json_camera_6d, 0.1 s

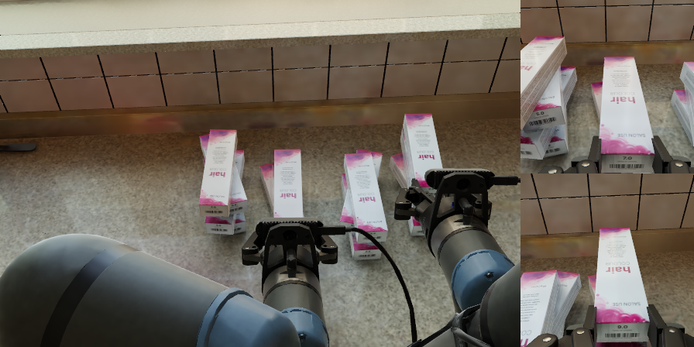R 267 21 996, 4 -38 92, 100 0 -4, 43. L 45 84 992, 3 -39 92, 100 -2 -4, 44. Camera 897, -4 -65 -76
{"right": {"position": [0.267, 0.021, 0.996], "rotation": [-0.015, -0.923, -0.385, 0.999, 0.001, -0.042], "gripper": 0.043}, "left": {"position": [0.045, 0.084, 0.992], "rotation": [-0.033, -0.919, -0.393, 0.999, -0.020, -0.038], "gripper": 0.044}}

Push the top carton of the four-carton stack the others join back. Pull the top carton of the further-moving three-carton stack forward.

{"right": {"position": [0.267, 0.024, 1.000], "rotation": [-0.016, -0.922, -0.386, 0.999, -0.001, -0.040], "gripper": 0.033}, "left": {"position": [0.044, 0.088, 0.995], "rotation": [-0.028, -0.919, -0.392, 0.999, -0.016, -0.034], "gripper": 0.058}}
